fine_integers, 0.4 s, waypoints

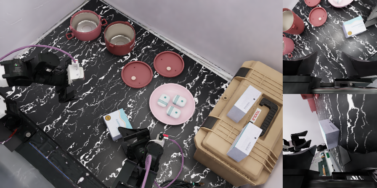R 236 -96 49, 41 83 -36, -20 -31 -93, 86. L 250 151 160, 62 -45 -64, -69 -71 -16, 92. Camera -17 -356 1131, 37 27 -89, 63 -77 3
23618,-9632,4869,-18933,4835,-2798,8573,25018,15069,15977,24616,-11061,12334,9220

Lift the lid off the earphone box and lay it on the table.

22435,-13183,8047,-19789,3808,-3678,9178,25555,9417,15361,22339,-15801,11212,9220
